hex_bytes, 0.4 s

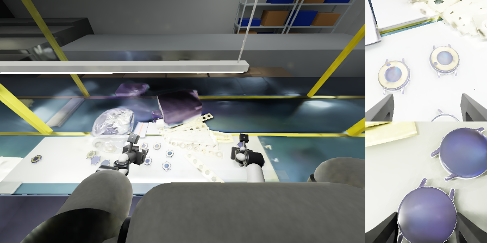R 315 669 393, 13 79 60, 98 -1 -21, 47. L -217 594 372, 27 59 76, 94 0 -33, 57. Base. Camera 685, 0 72 70, 100 1 0

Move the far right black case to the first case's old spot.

8008008008008008004E68008008008008008005E8800800800
